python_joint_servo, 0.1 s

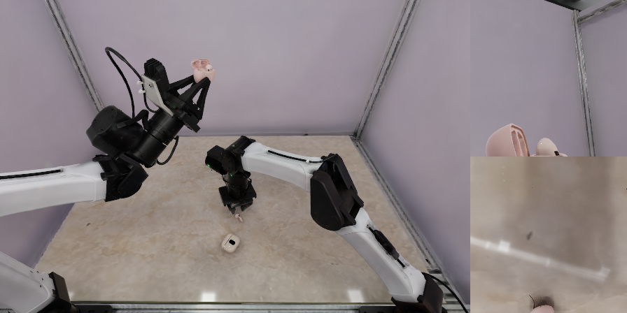R joints 52 146 134 -76 0 33, 307 -7 37, 1 2 -100, 32 -95 -2, 27. L joints -50 85 62 54 -5 8, 305 63 470, 62 -60 50, -66 -75 -7, 20. Camera -153 -16 674, 75 2 -67, 1 -100 -2
right.servo_j([0.901, 2.547, 2.338, -1.334, -0.005, 0.581])
right.gripper.move(0.027)
left.servo_j([-0.868, 1.479, 1.077, 0.936, -0.087, 0.141])
left.gripper.move(0.020)

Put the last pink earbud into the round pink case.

right.servo_j([0.910, 2.588, 2.320, -1.301, -0.002, 0.572])
right.gripper.move(0.026)
left.gripper.move(0.000)
